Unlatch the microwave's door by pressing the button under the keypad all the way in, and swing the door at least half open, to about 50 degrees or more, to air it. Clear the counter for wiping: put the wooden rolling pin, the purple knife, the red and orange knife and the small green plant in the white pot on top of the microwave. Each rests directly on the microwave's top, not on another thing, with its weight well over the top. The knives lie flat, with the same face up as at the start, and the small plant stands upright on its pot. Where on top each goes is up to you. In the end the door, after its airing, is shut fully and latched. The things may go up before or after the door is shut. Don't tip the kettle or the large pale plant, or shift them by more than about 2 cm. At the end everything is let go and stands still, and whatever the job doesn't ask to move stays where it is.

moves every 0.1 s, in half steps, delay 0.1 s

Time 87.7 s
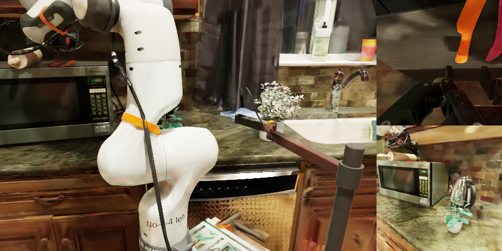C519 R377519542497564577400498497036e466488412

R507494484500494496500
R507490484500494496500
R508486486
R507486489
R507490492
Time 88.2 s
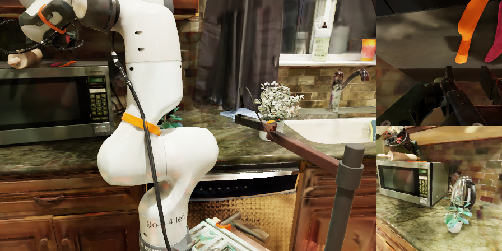C519 R377518541497565576400500495036e467487410

R502496496
hold
R497502502
R495502503
R495500503
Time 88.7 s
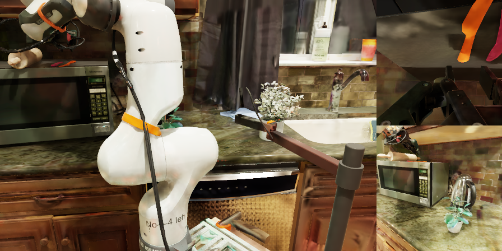C519 R378518539497565576400501495036e467487408

R495500503
R495500503
R496500505
R498500504
hold
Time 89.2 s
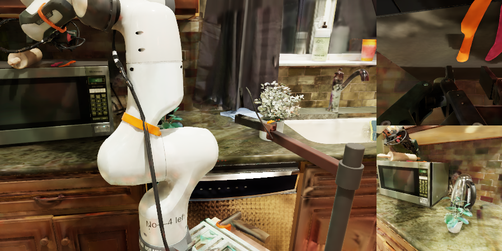C519 R378517539496564576400501494036e467487408

hold
R522508485498512501505
R547516469497522502505
R568520454497530502500
R589520442496536500506
R600518434497540499506
R604516432497542499500
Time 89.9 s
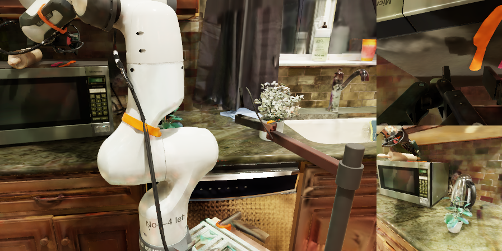C519 R386521535505566575400500507047e469485403

R606518431497542499506
R606520431497544499506
R605520434498542501505
R604522436500544500509
R604522436500544500509
